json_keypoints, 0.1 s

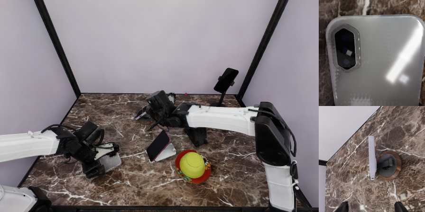R 388 24 170, 80 28 -54, -21 -71 -67, 50. L 187 258 27, 14 -19 -97, -87 -49 -3, 76. Camera -144 5 660, 76 0 -65, 0 -100 1
{"right": {"points": [292.2, -9.2, 234.5, 395.1, 48.7, 193.5, 380.7, -1.1, 146.6]}, "left": {"points": [169.8, 280.9, 143.6, 145.1, 234.2, 25.7, 228.5, 281.2, 28.5]}}

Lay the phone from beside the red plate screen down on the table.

{"right": {"points": [292.2, -9.2, 234.5, 395.2, 48.7, 193.6, 380.7, -1.1, 146.5]}, "left": {"points": [164.2, 285.2, 134.9, 150.5, 252.4, 17.0, 197.9, 279.8, 16.6]}}
